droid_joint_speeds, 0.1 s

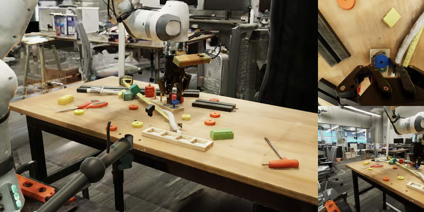R joints -11 31 2 -95 -1 126 -78, 671 -101 40, 0 0 -100, -94 35 0, 35. Camera -446 -809 437, 78 54 -30, 57 -82 0

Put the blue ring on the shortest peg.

[0.00, 0.01, 0.00, -0.01, 0.00, 0.02, 0.00, 0.85]
